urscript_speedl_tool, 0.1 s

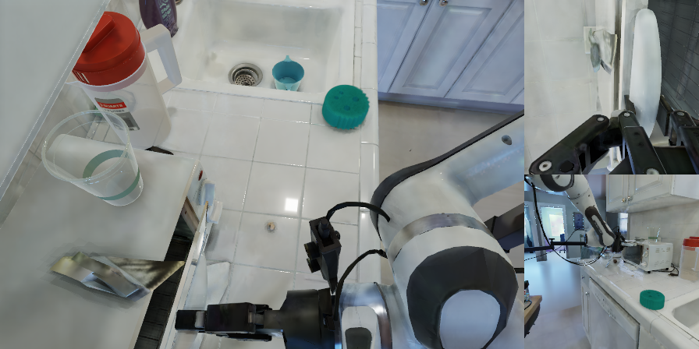R -84 432 29, -99 16 4, 16 99 -3, 25. Camera 824, 0 89 46, 100 0 0

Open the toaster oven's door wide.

speedl(in_tool([-0.002, 0.008, -0.013, 0.02, 0.01, -0.03]), a=5)
rq_move(254)
